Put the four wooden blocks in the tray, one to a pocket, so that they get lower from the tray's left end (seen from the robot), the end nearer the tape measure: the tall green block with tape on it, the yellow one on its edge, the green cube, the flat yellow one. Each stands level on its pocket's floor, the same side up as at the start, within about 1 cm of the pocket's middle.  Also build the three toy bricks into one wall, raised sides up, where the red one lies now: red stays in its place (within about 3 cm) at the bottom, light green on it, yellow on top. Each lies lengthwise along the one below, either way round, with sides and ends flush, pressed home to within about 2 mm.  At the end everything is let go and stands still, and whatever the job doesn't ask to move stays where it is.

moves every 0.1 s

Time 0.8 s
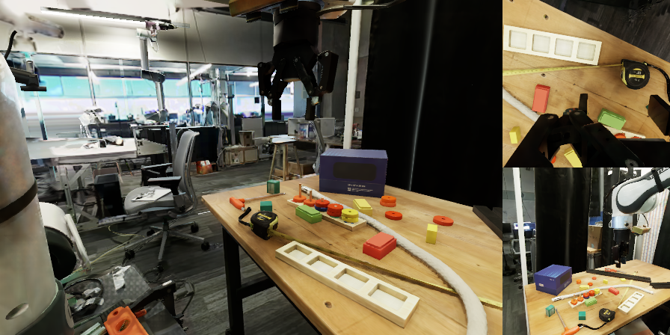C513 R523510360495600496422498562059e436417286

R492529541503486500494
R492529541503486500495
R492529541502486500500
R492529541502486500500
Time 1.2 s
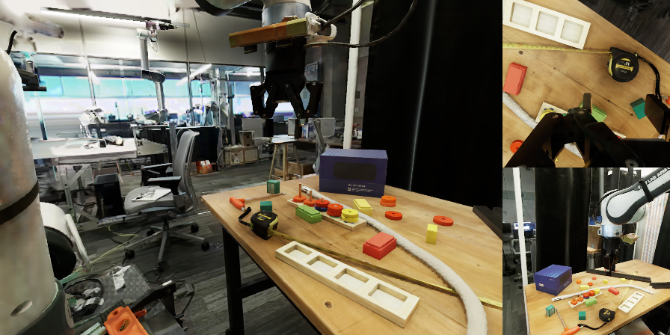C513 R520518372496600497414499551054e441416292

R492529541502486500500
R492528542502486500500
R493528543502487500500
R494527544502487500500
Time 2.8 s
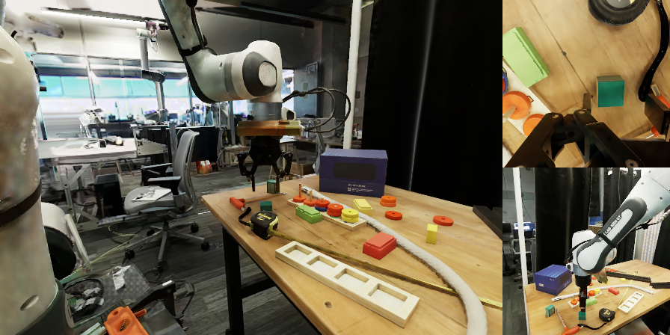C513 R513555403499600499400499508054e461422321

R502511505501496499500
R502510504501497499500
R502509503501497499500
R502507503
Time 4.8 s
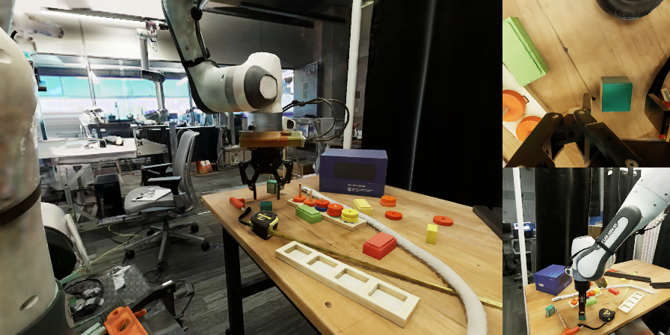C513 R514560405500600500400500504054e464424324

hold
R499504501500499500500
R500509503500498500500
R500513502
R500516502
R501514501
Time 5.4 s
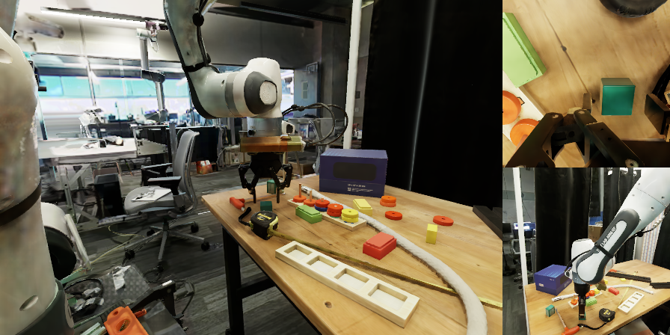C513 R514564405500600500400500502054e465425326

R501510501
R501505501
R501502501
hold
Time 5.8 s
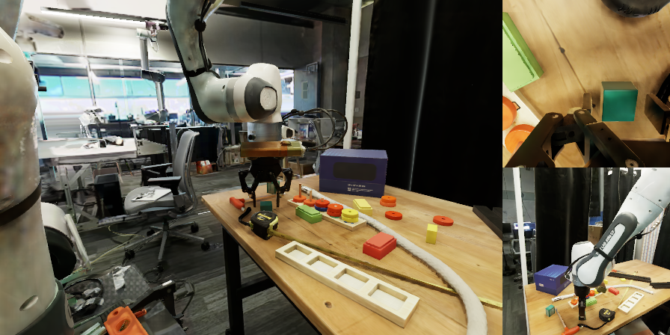C513 R513566405500600500400500502054e466426327

hold
R501499501500500500460
R501499501500500500460
R501499501500500500460
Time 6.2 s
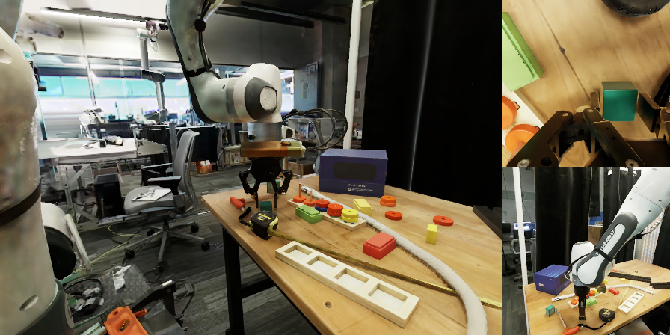C513 R514566405500600500400500502036e466426327

R501499501500500500460
R501499501500500500468
R501499501500500500468
R501499501500500500468
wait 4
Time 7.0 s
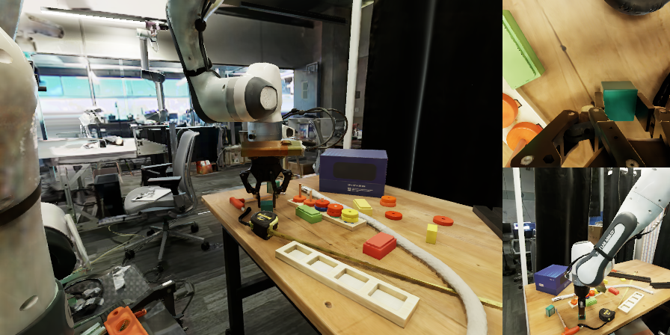C513 R514566406500600500400500502032e466426327

R500485499
R500470498500499500490
R503451486499493500490
R505435473499488501490
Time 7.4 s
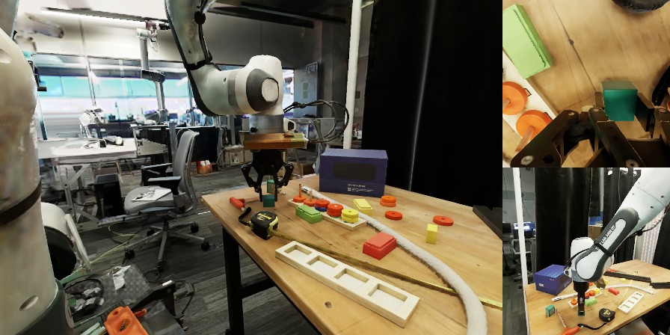C513 R516559406501600500400501498032e464424324

R508442459499487501490
R508456451500488501490
R506472446500489501490
R498487456500492502490
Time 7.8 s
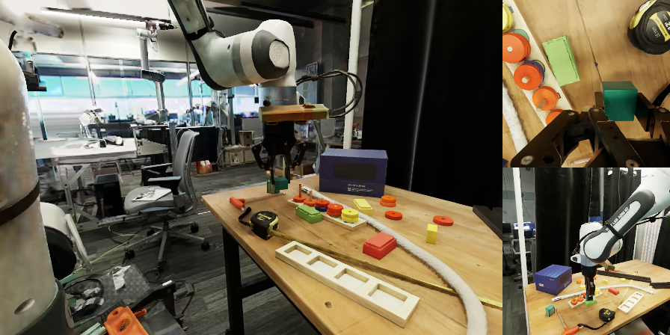C513 R522546394502600500401502485032e458420314

R497493457500492503490
R498496456500491503490
R501496452501490503490
R499496460501493503490
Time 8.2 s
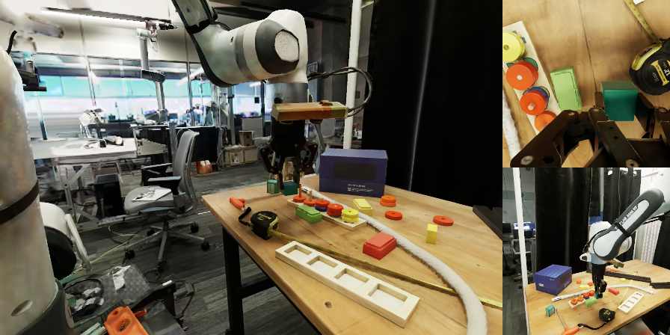C513 R526546383502600498403501475032e456418309

R499495459502492502490
R499495459502491502490
R501495454502490502490
R499495463502493502490
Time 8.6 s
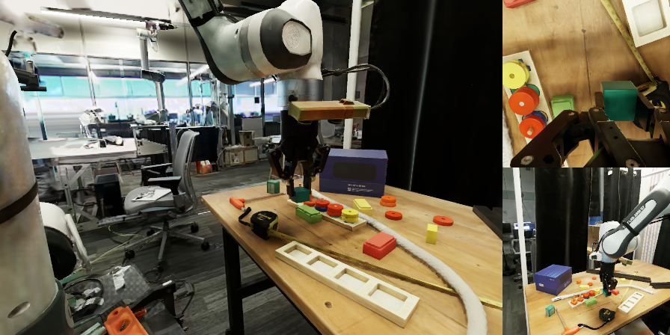C513 R530546371501600498406500466032e454418304

R501495461502493501490
R501495460502491501490
R503495455502490501490
R501496463502492501490
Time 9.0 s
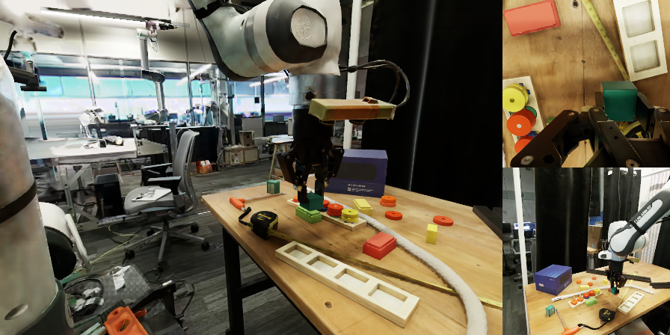C513 R533546360500600499409500458032e453417300

R502496461502492500490
R503496460501490500490
R505496455501489500490
R503496463501491500490
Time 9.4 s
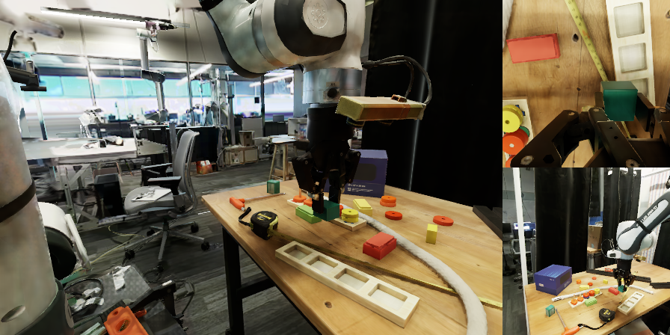C513 R537546348500600499414499449032e452417297

R503500463501491500490
R503504462501490500490
R504507461501490500490
R503514466502491500490
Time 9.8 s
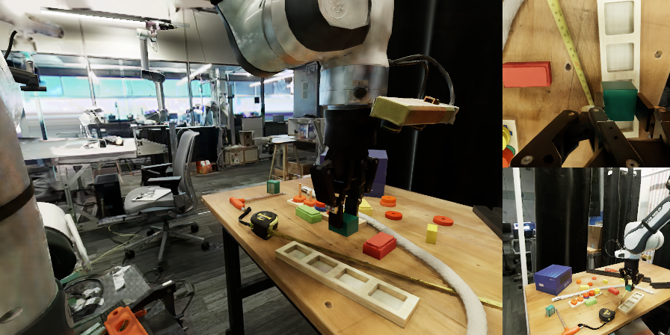C513 R541548337499600498419498441032e452417295

R502518474502492499490
R501521482502493499490
R499519489501494499490
R499518494501496500490
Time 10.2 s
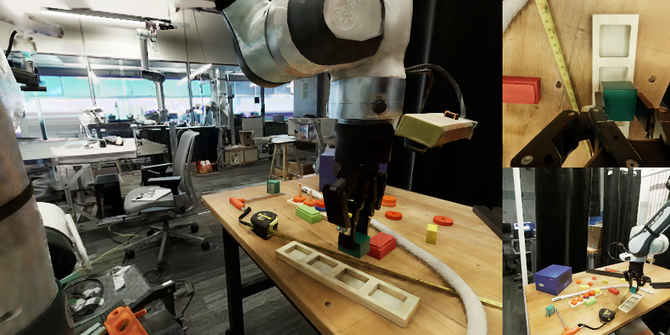C513 R542552331500600499424499435032e454417295

R499516497
R499515498
R498514499
R497510500
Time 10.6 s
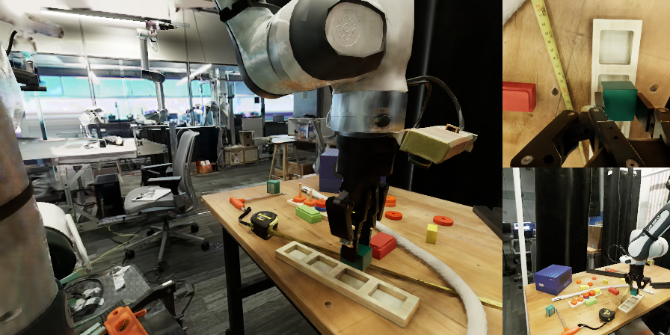C513 R542556330500600498425498433032e457417297

R497510501
R497510502
R497510502503501499490
R496510503503501500490
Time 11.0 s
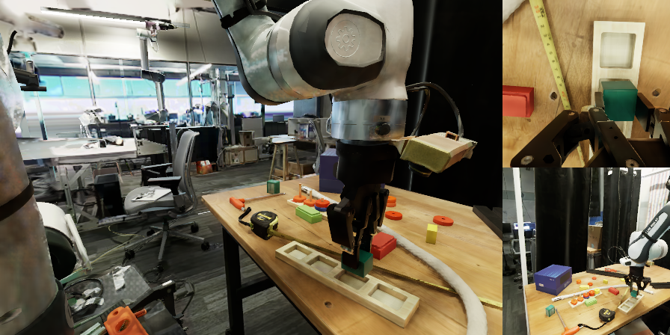C513 R542558329500600497426498433032e458418298

R496508503503502500490
R496505503503502500490
R496503503503502500490
R496502504503502500490
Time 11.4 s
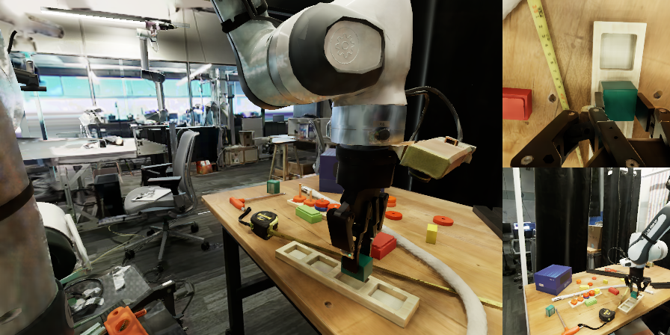C513 R542560329500600497426498433032e459418299

R496502504503502500490
R496502504503502500490
R496501503
R497501502
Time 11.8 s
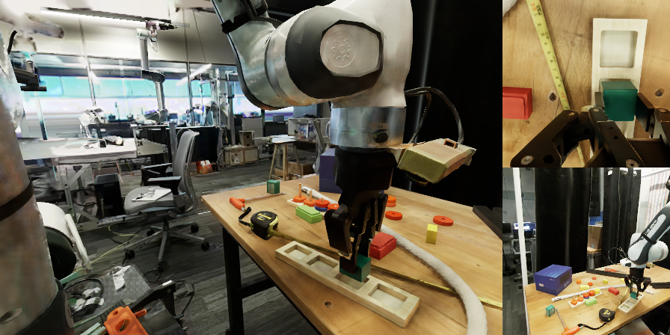C513 R542560330500600499425499434032e459418299

R498500502
R498499501
R499498501
hold
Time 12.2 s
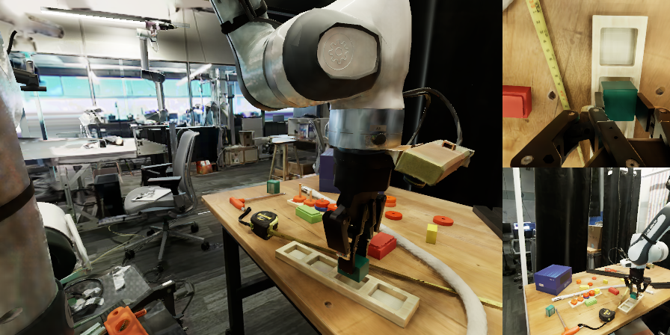C513 R542560330500600500425500434032e459418299

hold
hold
hold
hold
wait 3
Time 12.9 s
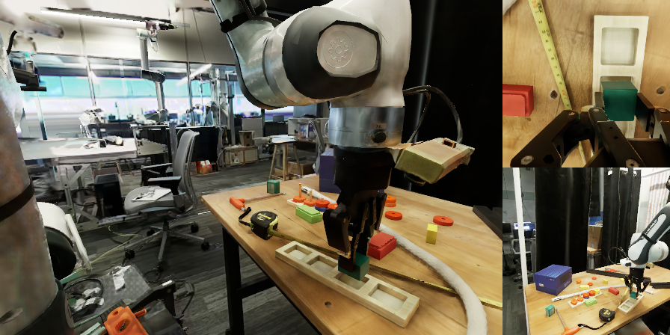C513 R542560330500600500425500434032e459418299

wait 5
R499502499
R499504498
R499505498
R500506499
R501506500
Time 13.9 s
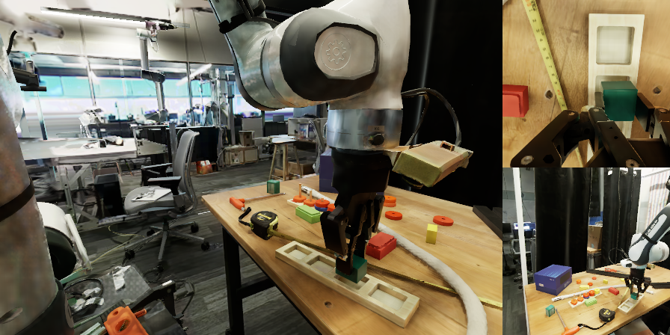C513 R541561330500600500425499434032e459418299

R502507500
R503508500
R504509501
R504510501
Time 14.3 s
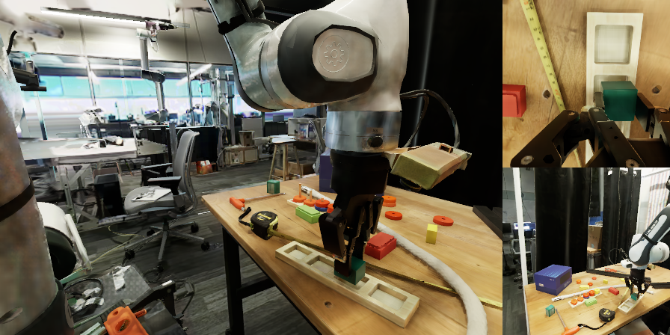C513 R540561330499600500425500434032e459418299

R504511501
R505512501
R505512501
R505511501
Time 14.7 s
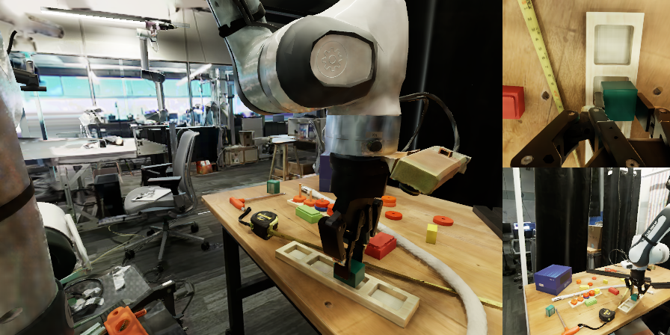C513 R540562330499600500425500434032e459418299

R505510501
R505508501
R505508501
R505508501
R505508501
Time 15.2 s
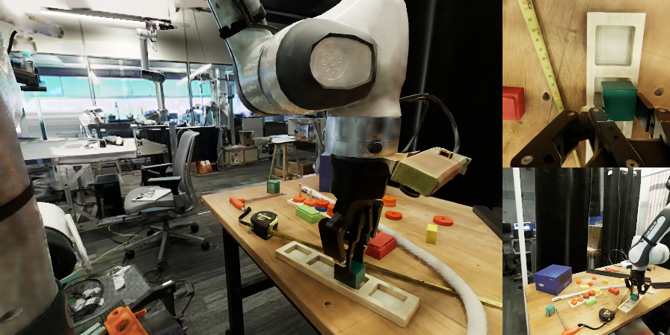C513 R540563330500600500425500434032e460418300

R504508501
R503508500
R502505500
R503500501
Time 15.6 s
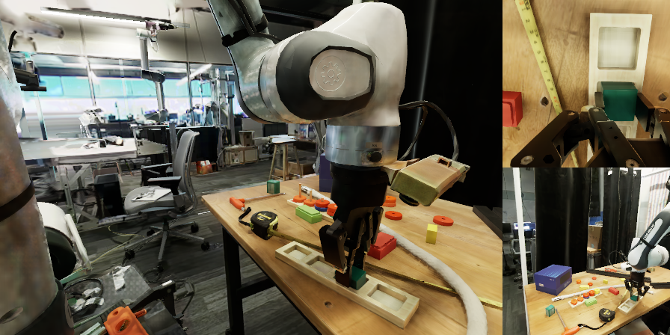C513 R540565330500600500425500434032e462419301

R503497501
R503497501
R502497501
R501497501
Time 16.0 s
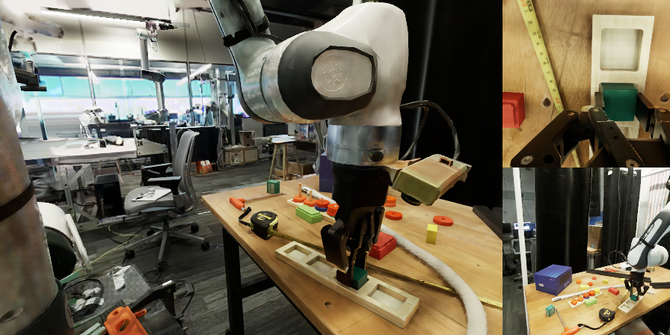C513 R541565330500600500425500434032e462419302

R500498501
R499498500
R499498500
R499498500
R498498500
R498499500500500501520
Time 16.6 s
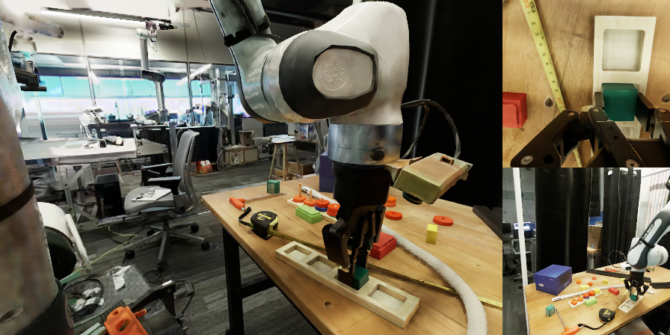C513 R542565330501600500425500434032e462419302

R498499500500500501520
R498499500500500501520
R499499500500500500513
hold
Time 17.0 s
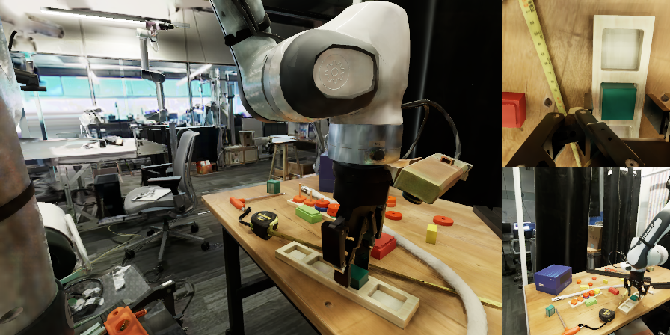C513 R541565330500600500425500434052e462419301

hold
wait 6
R499484502
R498470505
R496456520500508500500
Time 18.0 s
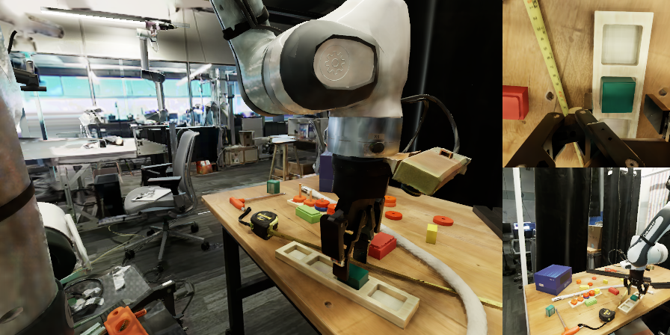C513 R541561331499600500425500434052e460418300

R495448533500517499500
R494459542499520499500
R493473545498520499500
R493488544497520500500
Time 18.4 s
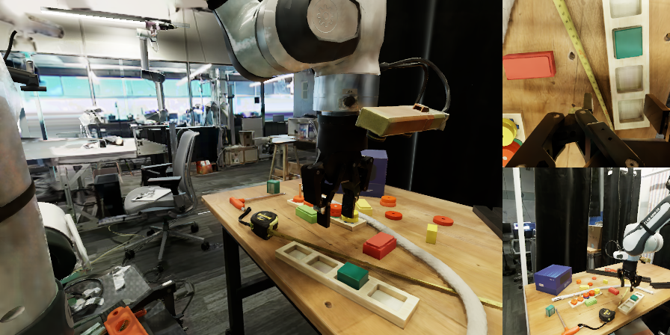C513 R538548344500600503414501448052e452417296

R496498529497515500500
R498502530497515500500
R499505533497516500500
R499506541497518501500
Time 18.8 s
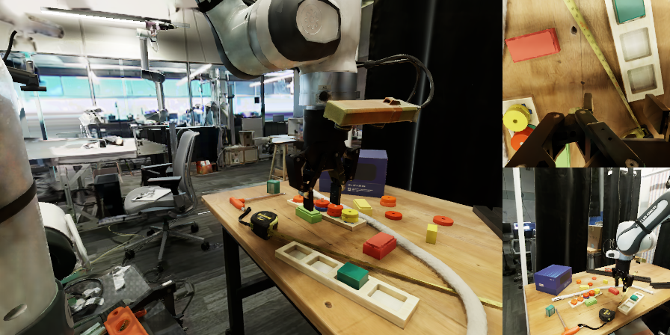C513 R536546354501600502408501461052e452417298

R501507533498514501500
R501508536498515501500
R500509539498517501500
R499509546499519501500
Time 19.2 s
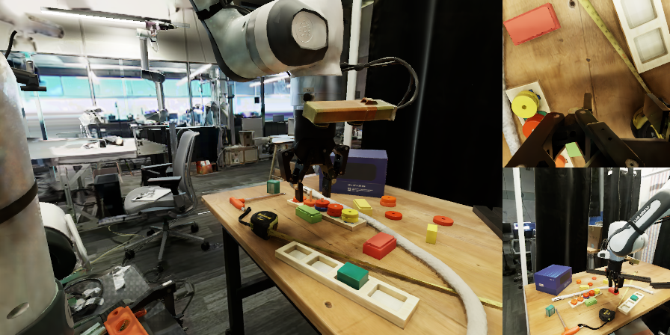C513 R534546365501600501403502474052e454417302

R499509537499515502500
R499509539499515502505
R500509540498517502505
R499509547498519502500
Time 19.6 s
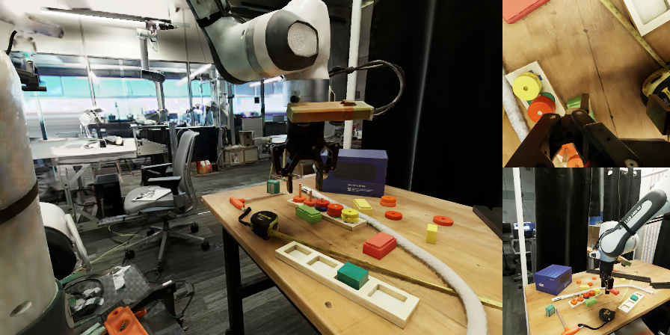C513 R532546376501600501401501488057e457418307

R499509538499514502500
R499510540499515501500
R499510541499517501500
R498510547498519501500
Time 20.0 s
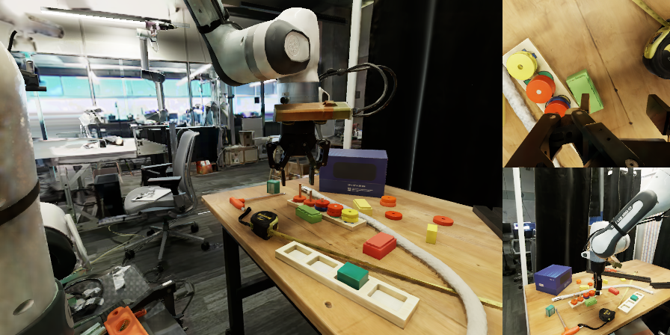C513 R530546387501600502400501502057e459420312

R499510537498514502500
R499511539498515502500
R499512541498516501500
R498512547498519501500
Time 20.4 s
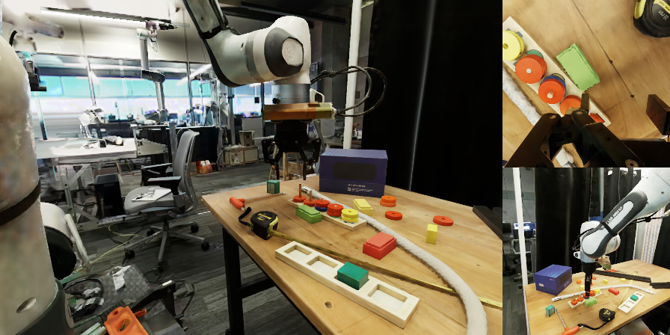C513 R528545398501600502401500516057e462421317

R499512538498514501500
R499512539498515501500
R500512541498516501500
R499512547498518501500
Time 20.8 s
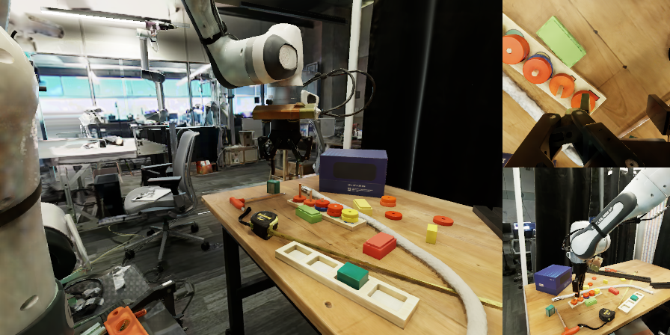C513 R526545410500600502404500530057e464424323

R500513537497514501500
R499514539497515501500
R499514542497516500500
R499514547497518500500
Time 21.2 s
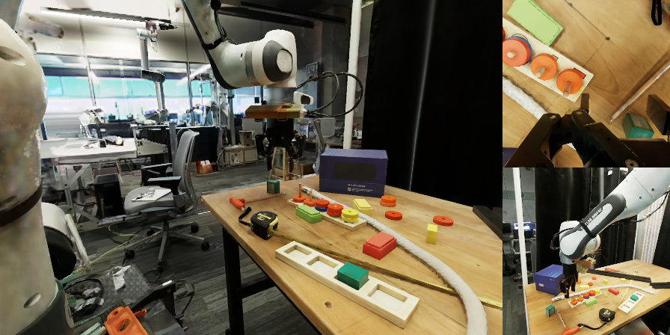C513 R524545421500600502410499543057e466427329

R500514538497514500500
R500516539497515500500
R501518540497516500500
R501519541497516500500
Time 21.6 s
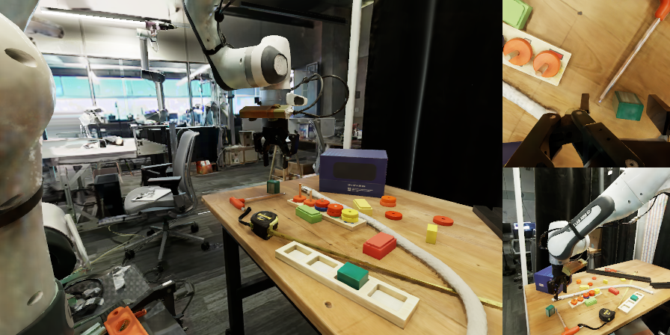C513 R522545432499600502416498555057e467431335

R501523539497515499500
R502526534497514499500
R503527528497512499500
R505526521497510499500
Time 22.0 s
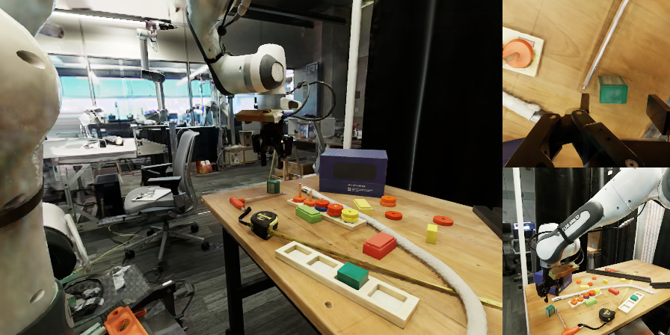C513 R520548442499600503423498564057e469436342

R506526514497508499500
R506525509497506499500
R506525506497504499500
R505525505497504499500
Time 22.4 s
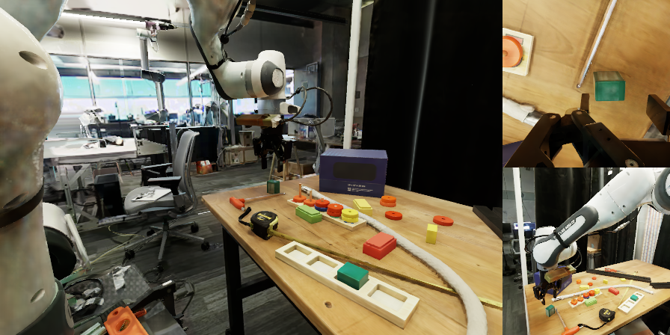C513 R521551444499600502426498567057e470438345

R504523505497503499500
R504523504497503499500
R504523503497503499500
R504521503498503498500
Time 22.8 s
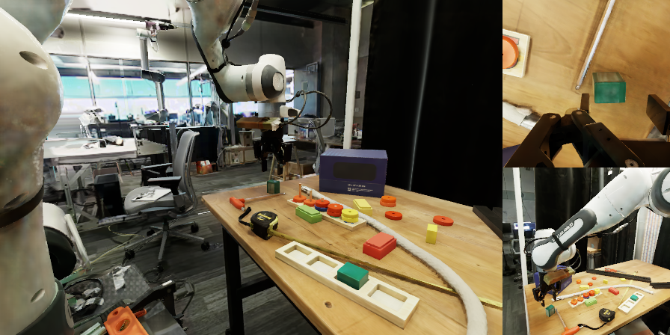C513 R521553445498600502426498567057e470440346

R504519502498502498500
R504517502498502498500
R505516502498502498500
R505516502498502498500
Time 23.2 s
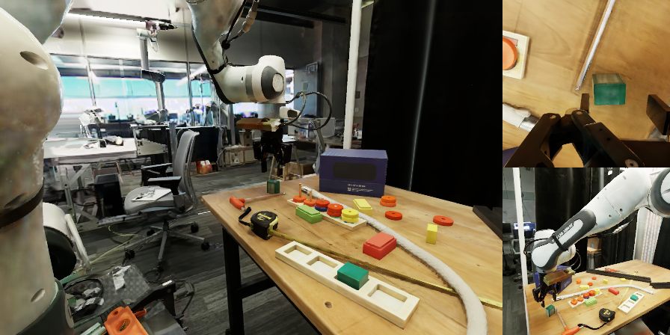C513 R521554445498600501426498567057e470440346

R505516502498502498500
R505515502
R504511503
R504505503
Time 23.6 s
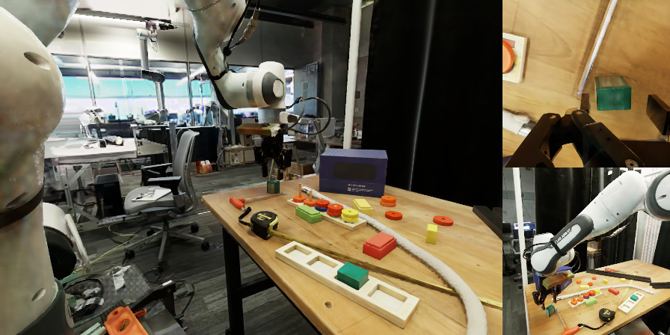C513 R521558445499600499427500569057e471442348

R503500502
R502497500
R501497499
R499498498
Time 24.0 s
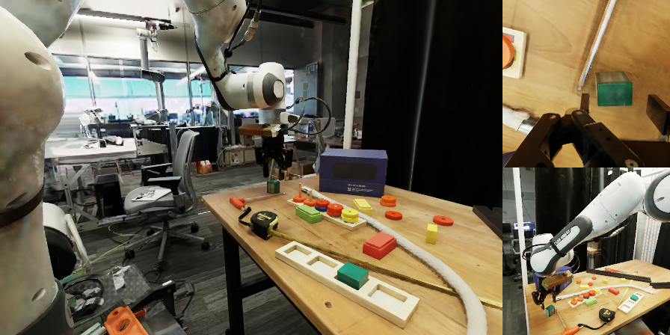C513 R522558446500600500427500569057e471443349

R499499498
R498499498
R498499498
R498499498
R498499498
R498499498
R498503496500497500500
R498507495500493500500
R497511495500494501500
R497513496500495501500
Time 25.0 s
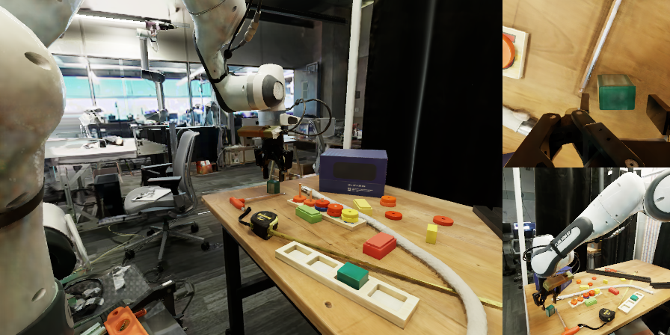C513 R522559445501600499426501567057e471443349

R498514497501496501500
R499516499501497501500
R500515500501497501500
R500513500500497501500
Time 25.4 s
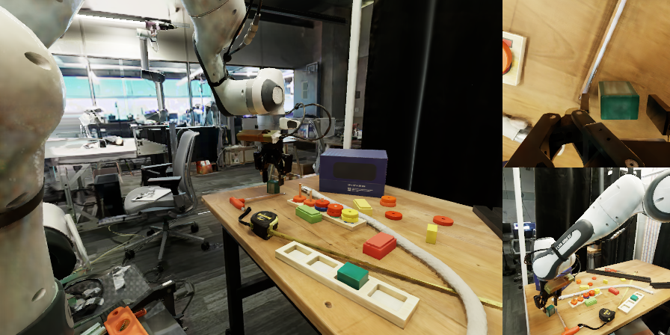C513 R522562444501600499425501566057e471443349

R500510501500497501500
R501507501500497501500
R501506502501497501500
R501505502501497501500
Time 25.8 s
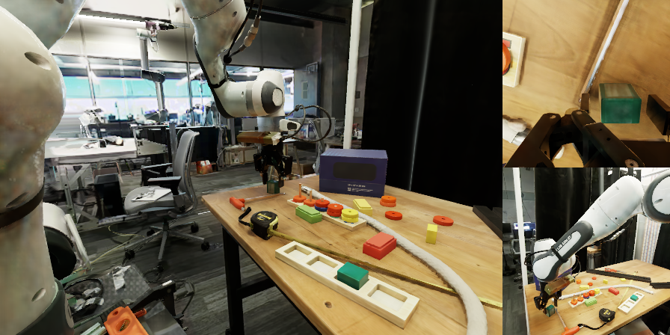C513 R522563444501600499424501565057e471444350

R501505502501498501460
R501504501500499501460
R500502501500500501460
R500500502500500501460
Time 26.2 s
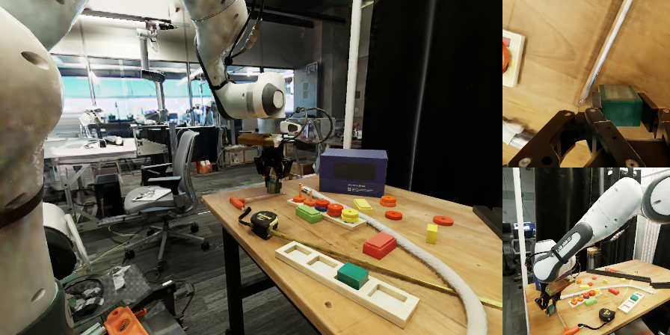C513 R522565444500600499423501564037e472444350

R500499502500500501463
R500499502500500501463
R500499502500500500463
hold
hold
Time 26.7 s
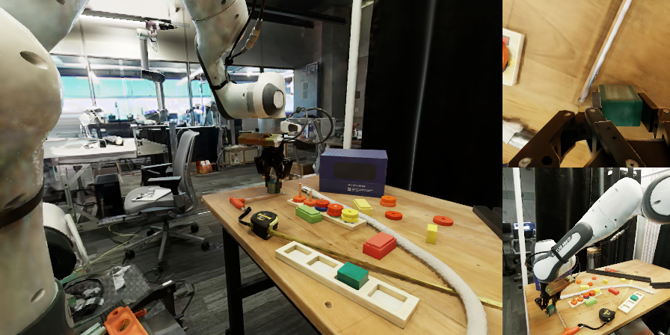C513 R522564445500600500423500564037e472444350

hold
hold
R499486499
R499472498
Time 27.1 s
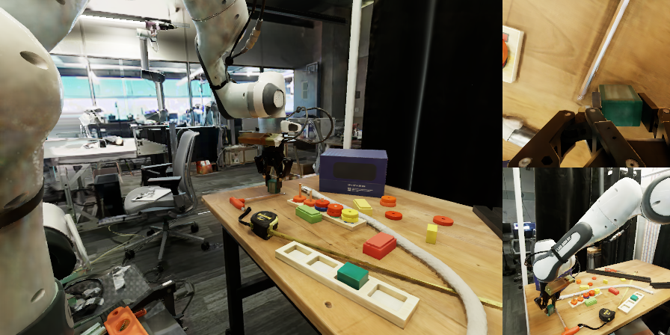C513 R522564445500600500423500564037e472444349

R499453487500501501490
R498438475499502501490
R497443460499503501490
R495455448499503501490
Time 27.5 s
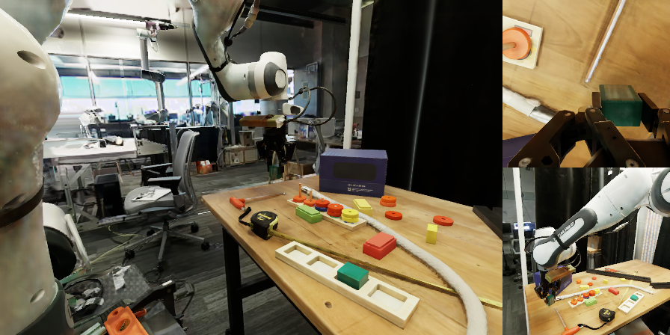C513 R524550443501600501424500565037e470439344

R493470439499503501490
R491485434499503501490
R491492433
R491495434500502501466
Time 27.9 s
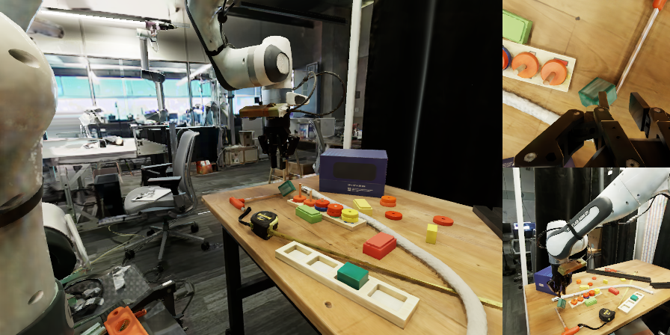C513 R525545428500600498426501567019e467431335

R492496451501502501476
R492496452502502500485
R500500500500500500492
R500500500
